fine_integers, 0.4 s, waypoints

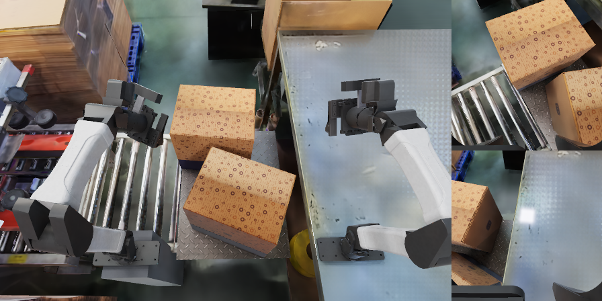R 324 -315 525, 66 7 -75, 11 -99 0, 74. L 314 270 500, 47 -30 -83, -50 -87 3, 73. Camera -122 46 1212, 48 -1 -88, -2 -100 0
32355,-31471,52525,-29035,-1644,-10923,7375,31395,26982,50025,27538,-7248,8219,7330

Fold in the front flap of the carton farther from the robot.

32360,-31505,52508,-29056,-1621,-10932,7355,31127,27238,51350,28260,-4576,10098,7366
